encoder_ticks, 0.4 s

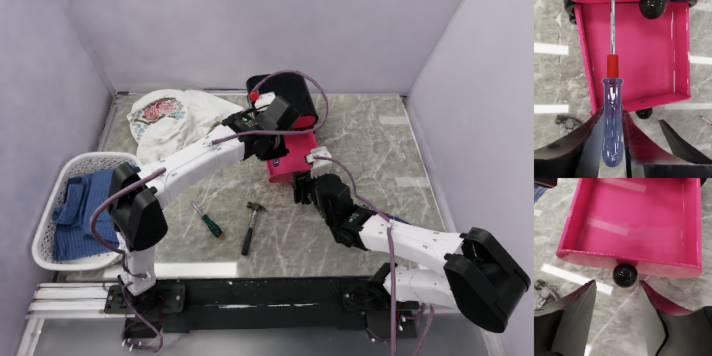R joints 42 71 26 23 21 8, 294 -110 131, 88 32 -35, 34 -94 -1, 47. L joints -49 111 104 -48 -23 -50, 349 -31 197, 63 -14 -76, 7 -97 24, 19. Camera -123 9 860, 50 -2 -86, -2 -100 2
2524,2854,2343,2307,2291,2141,47,1493,3315,3234,1499,1792,1475,19

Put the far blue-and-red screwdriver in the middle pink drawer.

2356,2683,2342,2074,2063,2043,47,1470,3444,3378,1397,1757,1345,0
